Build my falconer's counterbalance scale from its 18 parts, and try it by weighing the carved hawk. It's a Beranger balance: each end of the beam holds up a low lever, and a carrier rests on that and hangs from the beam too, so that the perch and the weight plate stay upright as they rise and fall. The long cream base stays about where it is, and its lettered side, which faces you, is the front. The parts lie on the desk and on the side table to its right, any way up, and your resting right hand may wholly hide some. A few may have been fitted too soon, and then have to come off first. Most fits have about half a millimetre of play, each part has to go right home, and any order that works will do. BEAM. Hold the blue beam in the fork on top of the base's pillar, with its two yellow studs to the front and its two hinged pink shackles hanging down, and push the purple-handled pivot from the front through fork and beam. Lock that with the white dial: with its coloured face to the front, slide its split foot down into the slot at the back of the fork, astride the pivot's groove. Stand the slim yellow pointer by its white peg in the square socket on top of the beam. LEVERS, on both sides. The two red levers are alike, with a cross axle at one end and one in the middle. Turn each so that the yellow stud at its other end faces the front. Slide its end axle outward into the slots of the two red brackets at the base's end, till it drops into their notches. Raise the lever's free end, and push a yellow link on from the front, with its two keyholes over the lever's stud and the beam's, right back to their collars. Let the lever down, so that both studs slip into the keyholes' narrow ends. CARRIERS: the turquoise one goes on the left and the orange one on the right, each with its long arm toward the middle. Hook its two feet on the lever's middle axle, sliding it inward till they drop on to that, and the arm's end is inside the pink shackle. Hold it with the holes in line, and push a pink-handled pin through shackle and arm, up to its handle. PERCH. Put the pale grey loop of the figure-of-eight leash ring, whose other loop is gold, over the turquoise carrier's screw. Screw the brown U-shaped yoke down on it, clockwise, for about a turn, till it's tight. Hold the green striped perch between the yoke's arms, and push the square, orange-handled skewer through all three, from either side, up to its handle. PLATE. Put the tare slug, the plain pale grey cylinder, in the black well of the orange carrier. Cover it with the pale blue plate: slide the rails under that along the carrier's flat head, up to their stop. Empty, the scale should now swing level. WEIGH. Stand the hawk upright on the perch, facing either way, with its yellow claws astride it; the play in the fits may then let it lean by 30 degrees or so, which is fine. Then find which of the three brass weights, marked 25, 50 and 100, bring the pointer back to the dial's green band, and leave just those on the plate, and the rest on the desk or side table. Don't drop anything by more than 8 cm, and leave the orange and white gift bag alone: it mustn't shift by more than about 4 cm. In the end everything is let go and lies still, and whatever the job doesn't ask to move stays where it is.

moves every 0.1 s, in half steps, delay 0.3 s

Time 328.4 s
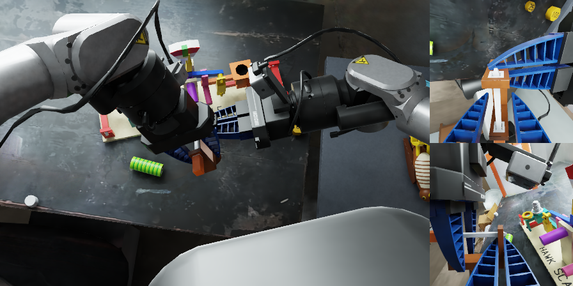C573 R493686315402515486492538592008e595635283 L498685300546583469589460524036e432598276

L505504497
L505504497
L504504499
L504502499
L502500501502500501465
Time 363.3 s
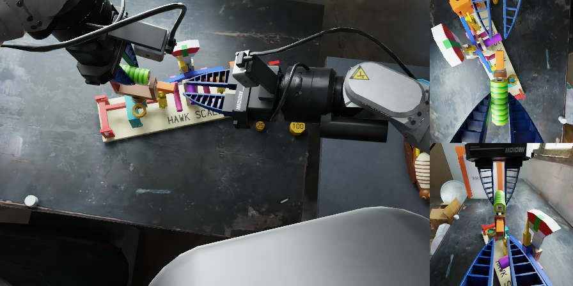C573 R488679331405526518519500598018e602636276 L466676335524597494481499402024e435596277

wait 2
L500500500502498507490
L498502499504498514490
L500500500504502514490
L497500501503502511490
L500502500502500507490
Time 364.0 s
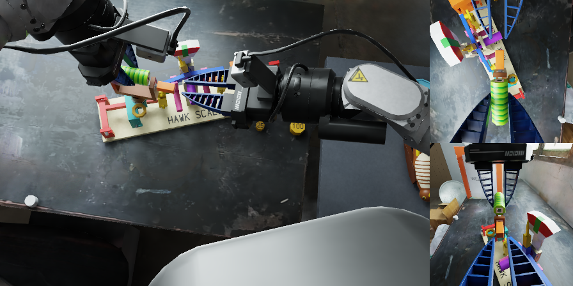C573 R488679331405526519519500598018e602636276 L466676335521598495482499402024e435595277

L502502501
L502502501
L499504502
L503502499e508492502
L503502499e508490502
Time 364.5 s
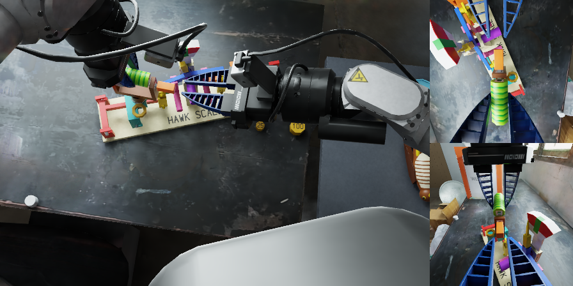C573 R488679331405526519519500598018e602636276 L466677335514599496481499402024e436594277

L503498499
L504498499499500497490
L504500501498500493490
L502502501499500491490
L501502498497500491490
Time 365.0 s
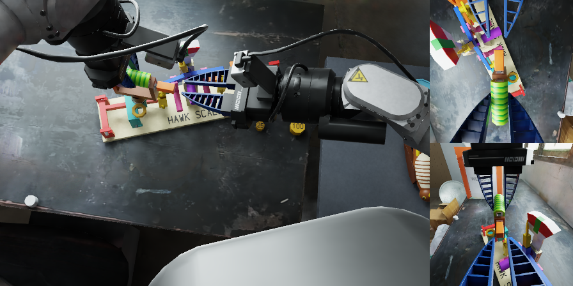C573 R488679331405526519519500598018e602636276 L466678335514599496482499402024e436593277

L501500498497500489490
L500500500499498491490
L498500499498498493490
hold
hold
